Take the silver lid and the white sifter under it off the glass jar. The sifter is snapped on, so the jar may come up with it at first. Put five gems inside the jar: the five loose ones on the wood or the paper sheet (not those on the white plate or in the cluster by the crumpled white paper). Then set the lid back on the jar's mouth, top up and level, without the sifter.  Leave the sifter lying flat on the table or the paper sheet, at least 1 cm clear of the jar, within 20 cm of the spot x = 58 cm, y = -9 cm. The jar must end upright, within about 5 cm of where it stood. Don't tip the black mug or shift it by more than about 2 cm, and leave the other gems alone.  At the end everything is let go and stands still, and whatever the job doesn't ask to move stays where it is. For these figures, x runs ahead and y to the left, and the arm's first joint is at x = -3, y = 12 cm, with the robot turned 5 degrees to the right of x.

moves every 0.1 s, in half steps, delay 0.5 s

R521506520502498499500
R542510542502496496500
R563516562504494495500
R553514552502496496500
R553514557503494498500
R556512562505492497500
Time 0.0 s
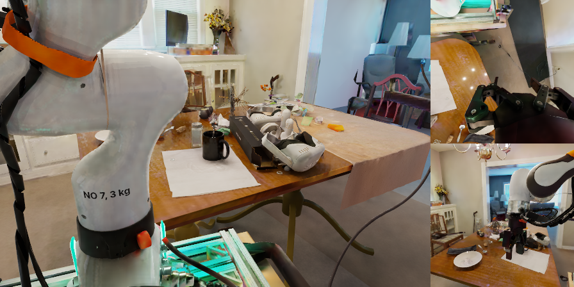C521 R382536408477597487404475485088e465439324

R564512571504492495500
R549508557502494496500
R549508561502494496500
R552508567504492495500
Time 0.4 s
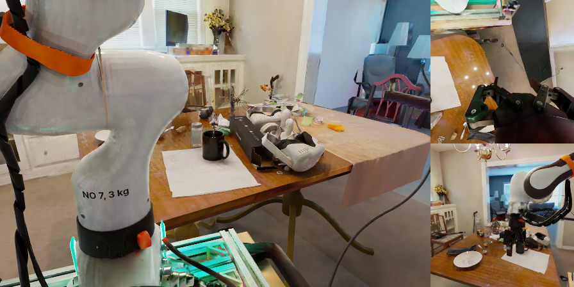C521 R390538415479597488404477485088e464438326

R560510576504490495500
R546506561504492495500
R550508563502492496500
R553510568504492495500
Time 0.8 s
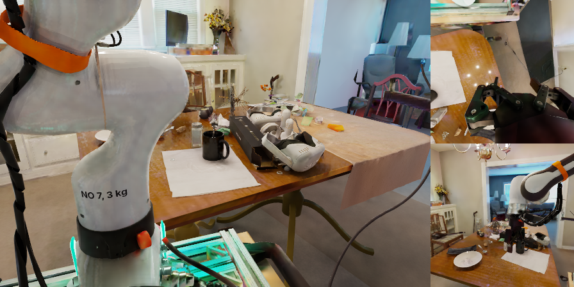C521 R399541422481597489404479482088e463438329

R563510576504492495500
R549506561504494495500
R551508565502492496500
R555510567504492495500
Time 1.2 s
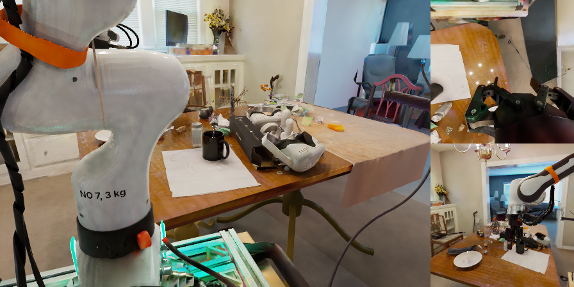C521 R406542430483598490404481480088e462437333

R563510576504492495500
R550508563504492495500
R554508566504492495500
R556510569504492495500
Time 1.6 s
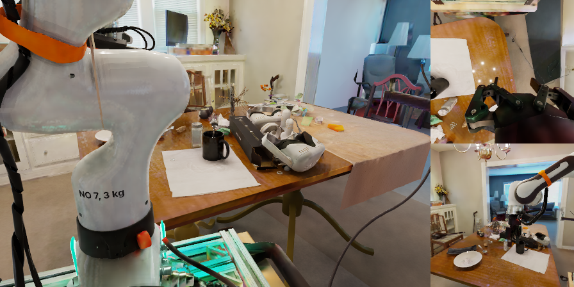C521 R414544438485598491404483478088e460436338

R566512577504492495500
R552508562502492496500
R556510565502492496500
R559510570503492493500
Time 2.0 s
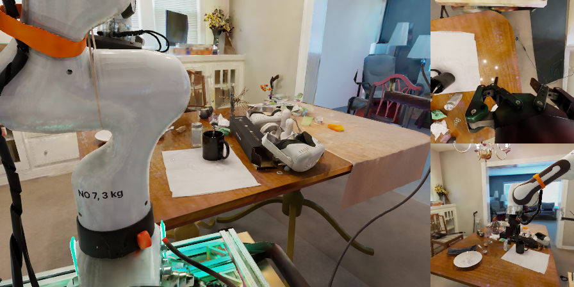C521 R422546445486599492404485475088e459436343

R567512579505492492500
R553508564504492495500
R554510566504492495500
R559510570503492493500
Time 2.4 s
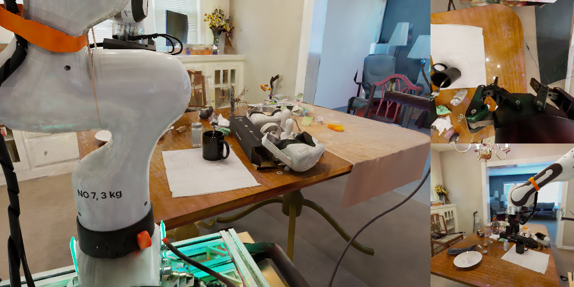C521 R430548453488599493405486473088e458437349

R568512578503492493500
R555508563503492493500
R558512568504492495500
R560512571503492493500
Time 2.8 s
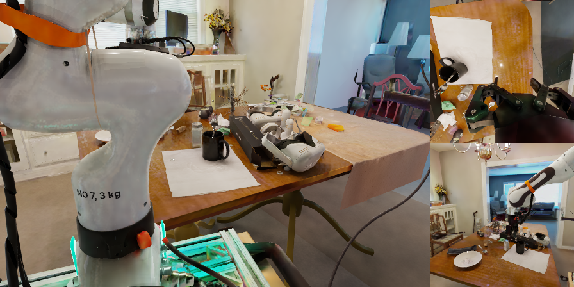C521 R438550461490599495405489471088e457437356

R568512578503490493500
R556508565503492493500
R559510567503492493500
R561512570504492495500
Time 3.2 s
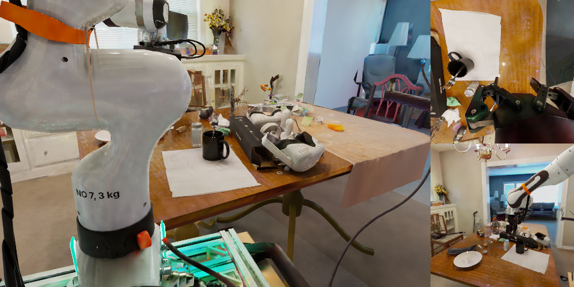C521 R445552469492600496405491469088e457439362

R569514580504490495500
R556510565504492495500
R558514568504492495500
R557516571504492495500
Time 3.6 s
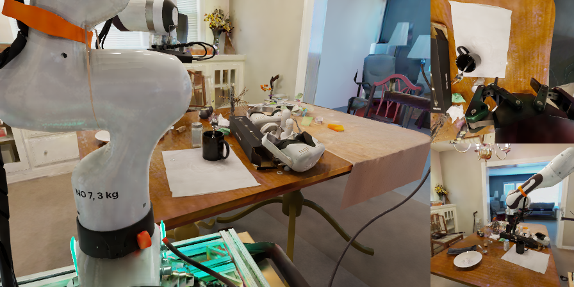C521 R453554476494600497406493466088e456441369

R559518574504492495500
R551514565502492496500
R543522556502494496500
R531526547
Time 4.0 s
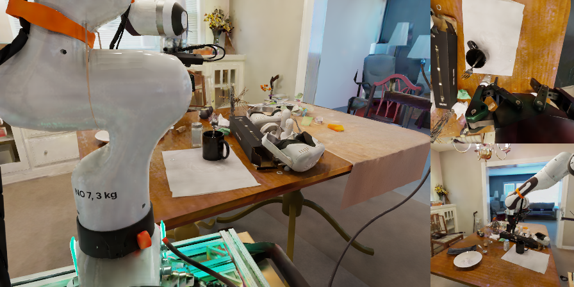C521 R462556484496600499407496464088e456443376

R525528541
R522526536
R520520532
R516516530
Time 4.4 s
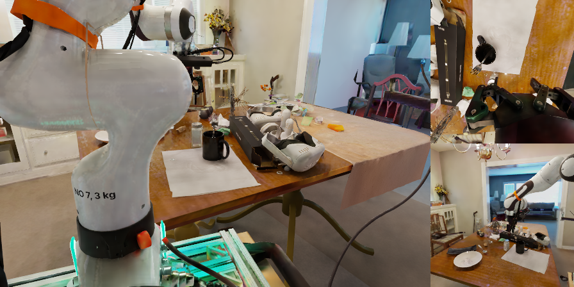C521 R469559491499600500408499462088e456446382

R515512528
R514510527
R514510527504496502500
R513510525
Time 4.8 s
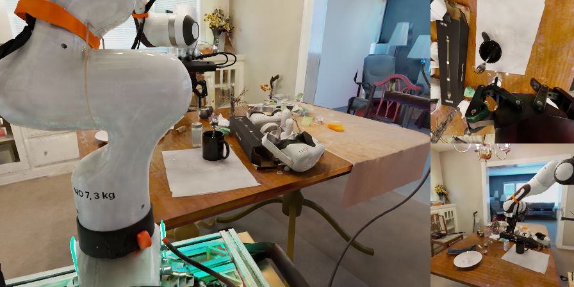C521 R472564494500600499408500461088e456449386

R509506523
R507502519
R504498518
R503496517
